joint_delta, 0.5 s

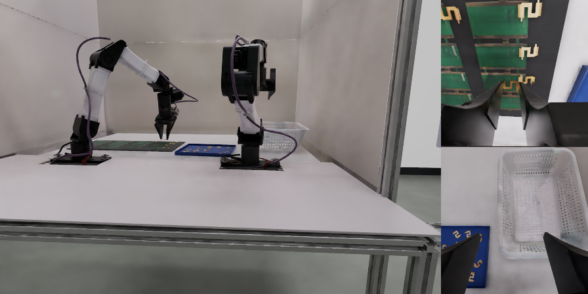R joints -11 34 47 -38 -6 -2, 233 -332 236, 90 -7 -43, -8 -100 0, 94. L joints -39 109 79 -46 -15 -35, 311 87 50, 35 5 -93, -3 -100 -7, 27. Camera -890 -273 226, 98 8 -18, 8 -100 0

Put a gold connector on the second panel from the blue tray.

R500500500500500500499 L600444438574541600493
